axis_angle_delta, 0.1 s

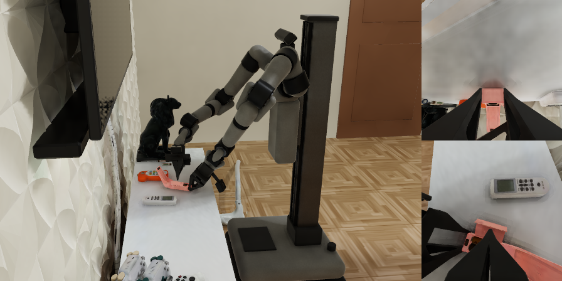R 453 141 60, 7 65 -75, 99 -12 -1, 0. L 394 140 16, 54 -24 -81, 41 91 1, 32. Camera 497 1795 823, -10 -93 -34, -99 11 0

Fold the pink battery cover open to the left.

right position: 0.2 -0.5 1.0; rotation: -0.20 -0.21 -0.96 0.6
left gripper: 2.1
